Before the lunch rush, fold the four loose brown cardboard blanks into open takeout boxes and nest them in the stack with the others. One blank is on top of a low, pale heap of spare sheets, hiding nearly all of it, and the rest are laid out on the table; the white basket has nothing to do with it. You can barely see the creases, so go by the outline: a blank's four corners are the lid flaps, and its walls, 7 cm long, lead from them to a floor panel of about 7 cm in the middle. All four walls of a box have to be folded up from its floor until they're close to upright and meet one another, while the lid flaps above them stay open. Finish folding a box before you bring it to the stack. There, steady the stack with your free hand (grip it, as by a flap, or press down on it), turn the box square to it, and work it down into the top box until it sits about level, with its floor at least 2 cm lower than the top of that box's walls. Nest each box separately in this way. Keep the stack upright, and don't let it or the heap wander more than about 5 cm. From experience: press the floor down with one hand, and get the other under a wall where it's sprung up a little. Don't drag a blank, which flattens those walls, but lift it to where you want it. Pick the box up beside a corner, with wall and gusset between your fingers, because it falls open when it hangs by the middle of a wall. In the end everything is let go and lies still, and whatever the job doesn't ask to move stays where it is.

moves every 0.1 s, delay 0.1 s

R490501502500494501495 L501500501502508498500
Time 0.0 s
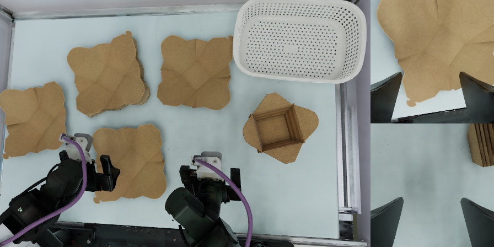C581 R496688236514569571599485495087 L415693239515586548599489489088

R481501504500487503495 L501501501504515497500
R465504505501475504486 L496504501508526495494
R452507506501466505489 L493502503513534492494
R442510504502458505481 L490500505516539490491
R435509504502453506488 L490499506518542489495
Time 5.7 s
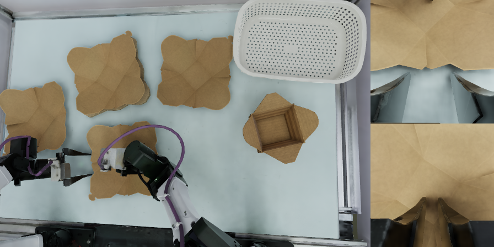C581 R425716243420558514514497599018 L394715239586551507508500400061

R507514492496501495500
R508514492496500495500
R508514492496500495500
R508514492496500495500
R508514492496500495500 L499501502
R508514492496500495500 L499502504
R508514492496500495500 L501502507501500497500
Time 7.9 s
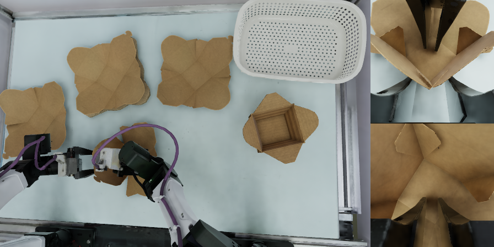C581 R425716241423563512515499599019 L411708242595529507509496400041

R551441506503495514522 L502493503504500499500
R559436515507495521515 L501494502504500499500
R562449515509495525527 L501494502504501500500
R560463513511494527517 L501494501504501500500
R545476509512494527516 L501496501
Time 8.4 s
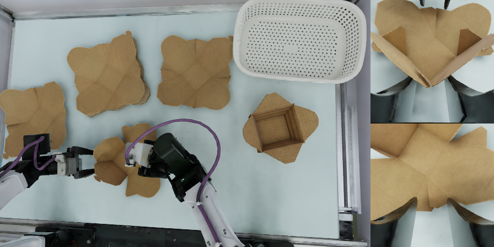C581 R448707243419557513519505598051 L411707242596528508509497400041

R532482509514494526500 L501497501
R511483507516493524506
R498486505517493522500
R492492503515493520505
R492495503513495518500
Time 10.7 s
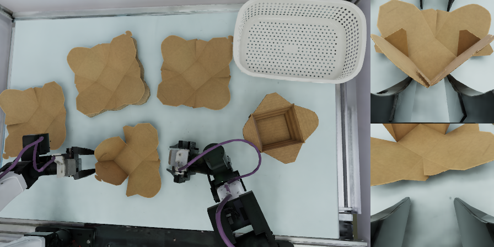C581 R458716242404524515515499599066 L412706242596528508508500400041

hold
hold
hold
R498499501500501501500 L500501500499501500500
R497498502501503501500 L501501499499503500500
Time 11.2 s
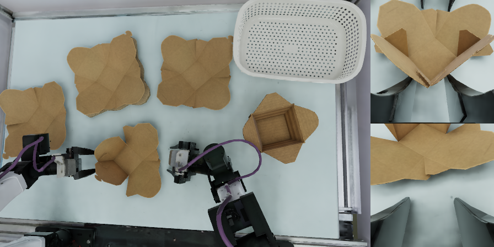C581 R458716242404524515515499599066 L412706242596528508508500400041

R493498500501504501500 L502501501499504500500
R490500499500506501500 L502501501499504500500
R484501499500506500500 L502502499499503500500
R478502498499505499500 L501501498
R474504498498504498500 L500502498
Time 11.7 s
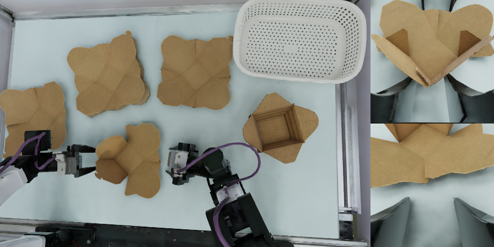C581 R457716241405524517518500598066 L412706243596528505504502400041

R474506499497503496500 L500502499
R474503502497503494500
R475500503497503492500
R477494504498504492500
R477489504498504493500
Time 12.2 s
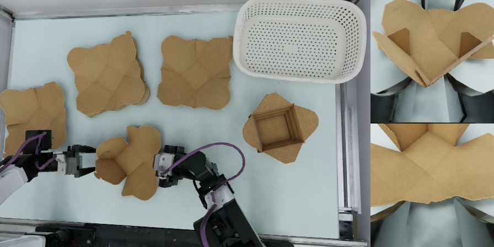C581 R448716239406529517518501598066 L412706243596529504504501400041

R476485505500503496500
R473480507502502500500
R471477509504502504495
R469474510506502507495
R468472511507502509482 L501500501
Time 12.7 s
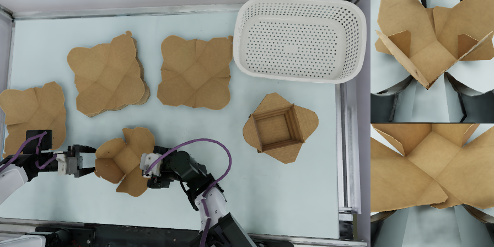C581 R442716237409538515519506598062 L412706243596529503504500400041

R466470513508502510485 L502500503
R467470516509501511482 L505500503
R469471517510501510491 L507500502
R474473517510501510494 L508500500
R477473516511501510500 L506501496
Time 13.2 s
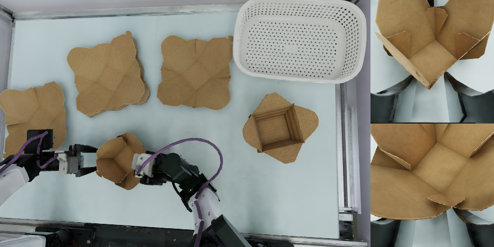C581 R437714236408537515519508598040 L414706244596528503503501400041

R483473515511500510500 L500502492499500500500
R487473514512499510500 L495502490
R500475514511499508500 L485500491499500502500
R512476513510498507500 L477501491498500504500
R525473513508499504500 L466499493497500510500
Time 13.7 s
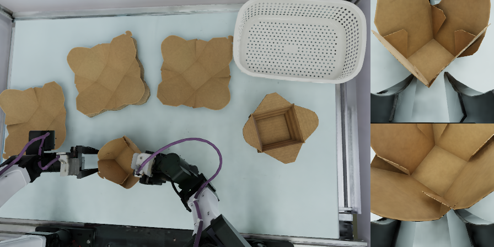C581 R438715236409538515520509598040 L413706242596529502502500400041

R531468513508501502500 L460499490495501516500
R524458513508502499500 L454493486495502522500
R516454511508503497500 L450487484494503526500
R508453509506503495500 L454483486496503524500
R505452512506505494500 L460479488499503522500
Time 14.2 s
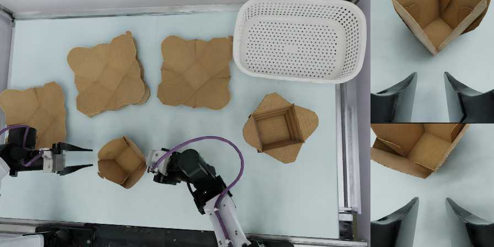C581 R452706237412543519525510596040 L397702245589545505505500400041

R503448517507507493500 L473487487499503516500
R503446519507509492500 L483495486497502511500
R499446524505512492500 L489500487497502508500
R494447528503515492500 L492502490498501506500
R481454536499519493500 L492501493499501506500
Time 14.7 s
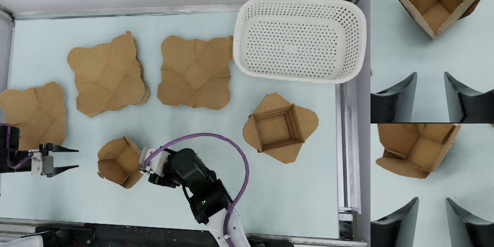C581 R455691240420554526536508593040 L392698244585552503504500400041

R471461542495522494500 L492501494499501506500
R463470548493524495500 L492501494499501506500
R460479550491526495500 L493500495500500505500
R459482545493524497500 L495499497500500503500
R457480541496522499500 L498499498
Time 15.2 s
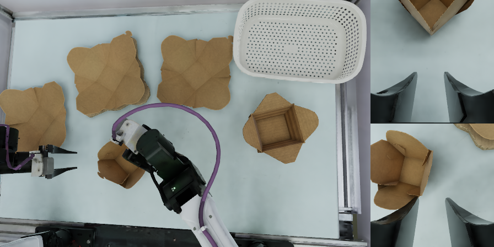C581 R446684252433566534556514582040 L390698243583556503503500400041

R456482525501517502500 L500501498
R455486512504512504500
R461490500506507505500
R465490498507504505500
R473485506508503506500
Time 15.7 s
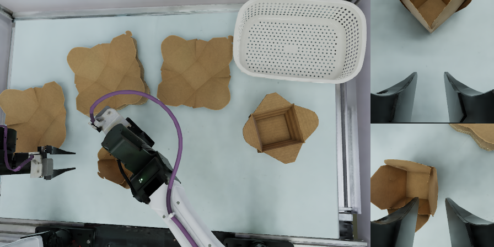C581 R435686253442573536567517572040 L390698242582557503503500400041

R478483513509503507500
R481483516509503507500
R482483517509503507500
R482482516509502507500
R481482516509502507500
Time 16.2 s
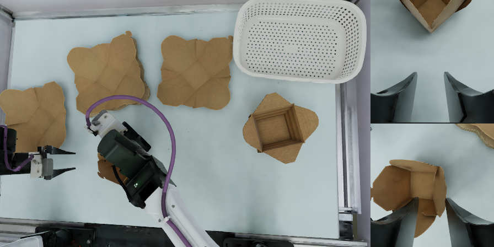C581 R433687252443574537569517571040 L390698242582557503503500400041

R481482515509501508500
R482481514508500508500
R485482512507500507500
R489485509506500506500
R494491506504500504500
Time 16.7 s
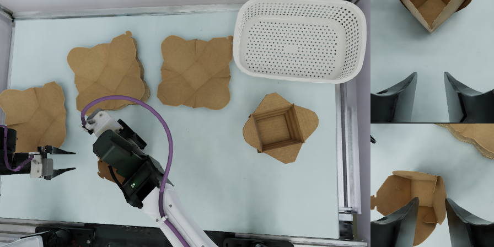C581 R429683256440568543569516571040 L390698242582557503503500400041

R498498502
hold
R502503498
R503504497
R503504497
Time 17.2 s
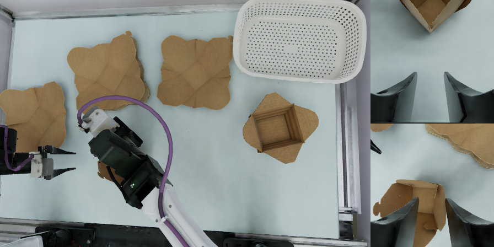C581 R428682257439566544568516571040 L390698242582557502503500400041

R503504497
R503504497
R503504497
R502503497
R502501498
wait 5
R506495503501496501500 L504502502501500498500
R511491506502491502500 L508503505502501496500
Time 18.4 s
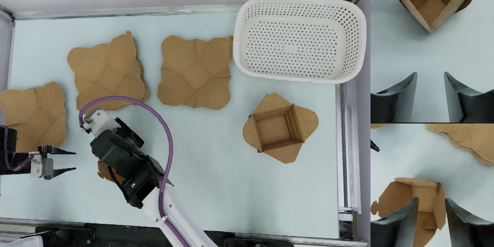C581 R428683256439566544568516571040 L390698242583556503503500400041

R527483516506485505506 L516508507503502493500
R542475525510480508506 L522511508503503491500
R553475526515477512510 L528513507503504489500
R552477521520473515506 L530513508503504487500
R539494500521471516509 L529510508503502487500
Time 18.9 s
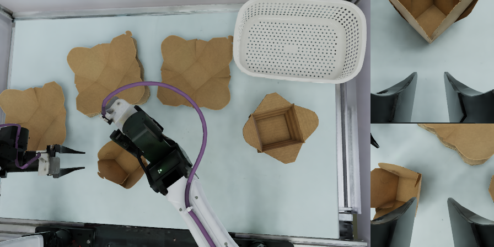C581 R443681263431562539559515580049 L396702242587548500501499400041

R526507485522471515505 L528507508504501486500
R510521469521472514507 L526503507504500487500
R501525463520475514500 L525501508503500487500
R494525462519478514505 L524501507502499489500
R490523463518482514500 L524501506500499491500
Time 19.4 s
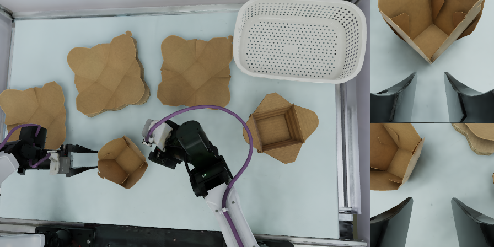C581 R457696251416548525533509594059 L407706243594533498498500400041

R483517470517485514500 L521499504500499494500
R477512475516488514500 L518497504500499496500
R471507487513491514500 L512495505
R470509495509494513500 L507493505
R470509499504496511500 L504491506503499499500
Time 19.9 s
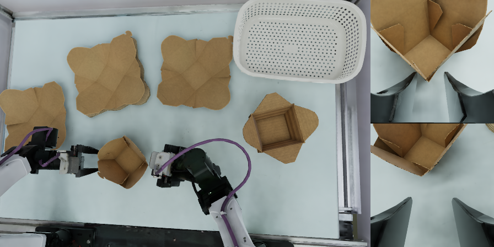C581 R451706239409537519521501598061 L413709242596529497498497400041

R471507500502498509500 L502490506504500499500
R472502501502499506500 L502491504503500500500
R472499504502500504500 L502491504503500500500
R472495507502501504495 L503491505503500500500
R470492511503501504495 L503492506503500500500
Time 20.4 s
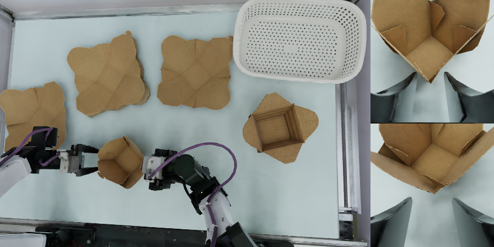C581 R443710237407532516518502598060 L413708242596528498498498400041

R471491511503501504480 L505495505
R473492510502501504484 L507498505
R478494509502501504488 L508498503
R483495508501501503500 L508498501
R487496507501501503500 L505498501
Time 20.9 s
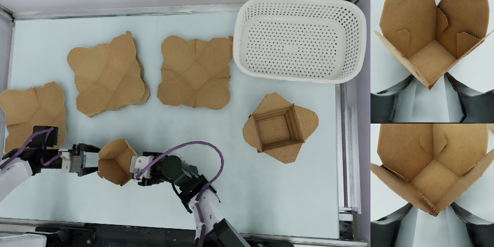C581 R436709238406530517518501598041 L415707242596529497498498400041

R489495507 L502498502
R490494506502500503500 L502498502
R490494506502499503500 L502498502
R490494506502499503500 L502498501
R490494506502499503500 L502498501
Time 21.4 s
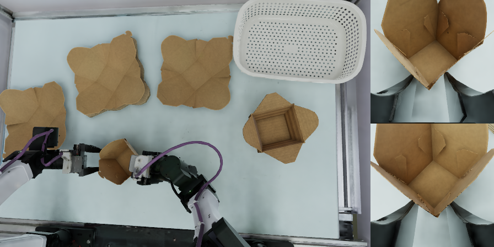C581 R435709238406530518519501598041 L415707243596529498499498400041

R490494505502499503500 L502498500
R491494504502499503500 L502498500
R492493503502499503500 L503498499
R492493503502499502500 L503499498
R492493503502499502500 L502499499
R492493503502499502500 L502499498
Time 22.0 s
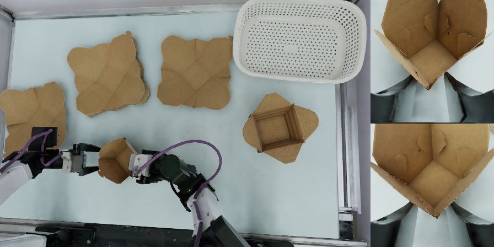C581 R435709239406530518520502598041 L415707243596529499499500400041

R493493503502499502500 L502499498
R493493503502499502500 L502499498
R493493503502499503500 L502499498
R493493503502499503500 L502499498
R493493503502499503500 L502499498
R493493503503499502500 L502499498
R494493502503498502500 L501499496
R496493502503498503500 L499499495
R500493502503499503500 L495499494499503500500
R504494502503500503500 L491500493499503501500
R516495501502501501500 L482501494498505506500
R528497499501502499500 L474505495495505511500
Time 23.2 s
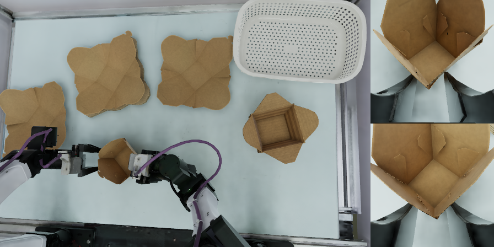C581 R434709239406529518519502598041 L415706243596529498497502400041

R542497496499504495500 L460504496493505520500
R550492495497505493500 L446503496494504528500
R545484496497505491500 L440494496496503532500
R538483495495506489500 L438486496498503534500
R530485491493506486500 L449483496500503528500
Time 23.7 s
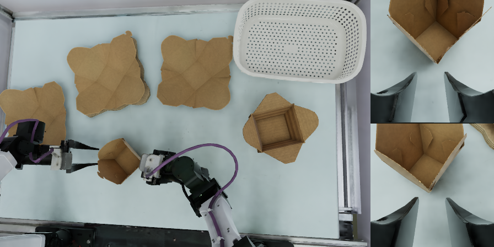C581 R445702240408531524525500597041 L403703245589546495495499400041

R527487492491507484500 L459484498501502523500
R525483496492509483500 L471495494498502516500
R525479498493510484500 L478502493496502512500
R522479501491513484500 L482504495497501509500
R519480504489516484500 L484503497498501508500
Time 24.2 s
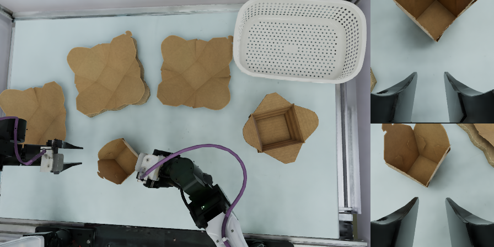C581 R450689240414540531534500594041 L395698246580560496494501400041

R507485516485521485500 L484503499499501507500
R498491525481527486500 L485502499499501507500
R490500533478530487500 L487502499499501506500
R487511536475532487500 L491503499499501504500
R486516532477530489500 L495503498
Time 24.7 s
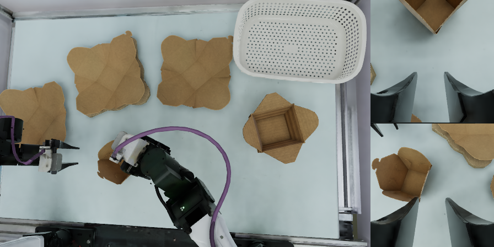C581 R444676251426552544554506584041 L392698246576564495493501400041

R486514527481528491500 L498503499
R484515510487521494500 L500502500
R481516498491515495500
R487519487493509495500
R491520484494505495500
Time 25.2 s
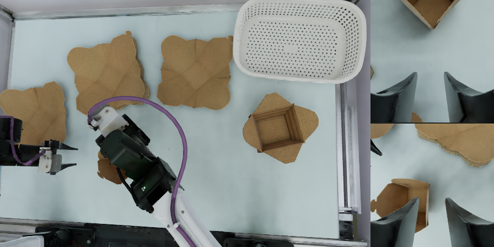C581 R432678258439562550572516568041 L391698245575566494493500400041

R501515491496504496500
R507510498497504496500
R510509501498504496500
R511509502498504496500
R510509501498503496500
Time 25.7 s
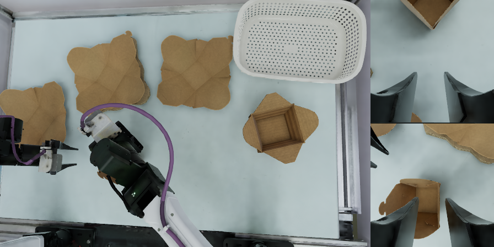C581 R428680255441564549573517566041 L391699245575566494493499400041

R510509501498503496500
R509509501498502496500
R508508500499502497500
R506506501
R505505500
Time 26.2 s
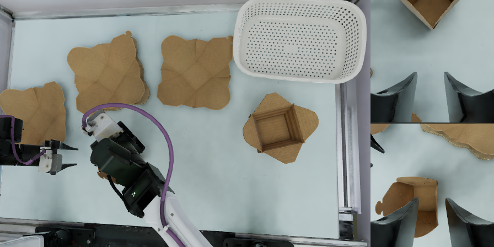C581 R430681255443566550575516564041 L391699245575566494493499400041

R504505500
R503504499
R501502499
hold
hold
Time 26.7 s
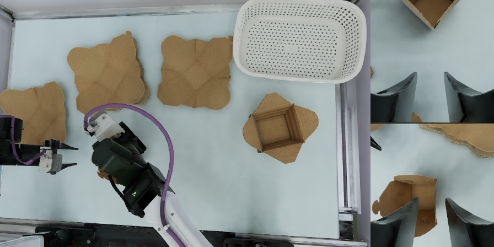C581 R430682254444567549575516564041 L391699245575566494493500400041

hold
R499501501500499501508
R497503502501499501508
R495512502502499502507
R493520503502499503500
R491531502502499503492
R489537501502499503491
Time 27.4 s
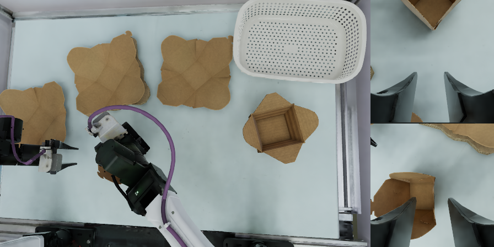C581 R431689254445568549575515564047 L391698245576565494493500400041

R487536501502499503484
R486533501503499503490
R483525503503499504489
R482520503503499504495
R483513503503499504500
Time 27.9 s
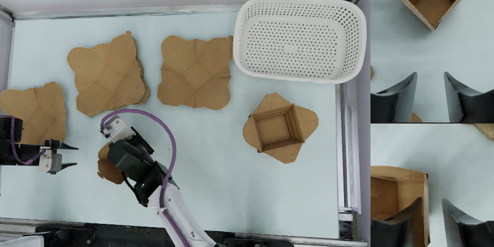C581 R431705253446570548576515564028 L391698245576565494493500400041

R485508503503499503500
R488502501503499503500
R489498501502499503500
R490496500502499503500
R491497500502499503500
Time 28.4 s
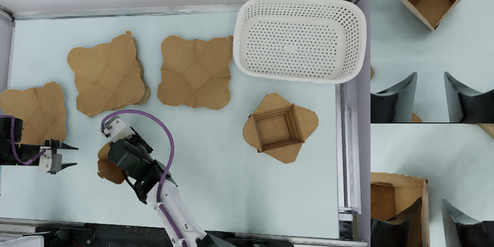C581 R429708254446569548576515564027 L391698245576565494493500400041

R491497500502499503500
R491497499
R493498499
R495500499
R498500500
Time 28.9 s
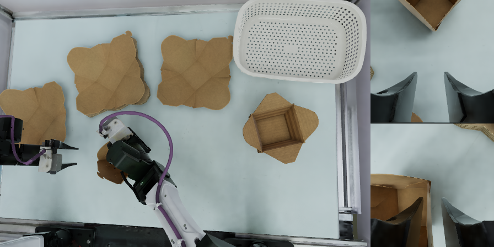C581 R427707254444567549575516565027 L391698245576565494493500400041

hold
hold
hold
R501500500500500499473
R501500500500500499473
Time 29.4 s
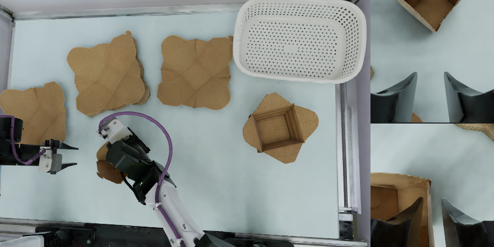C581 R427707254443566549574516565018 L391698245576565494493500400041

R501500500500500500482
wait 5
R502499499499500499500
R503497498499500498500
R504487497498500497500
R505478496498500497500
R504462497498500497500
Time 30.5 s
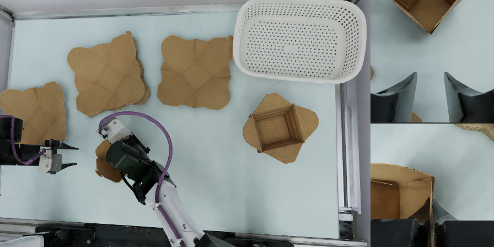C581 R427707254444568548575516564001 L391698245576565494493500400041

R502447499
R498440502502500502500
R495440505504500505500
R498455503504500504500
R499470501503500503500
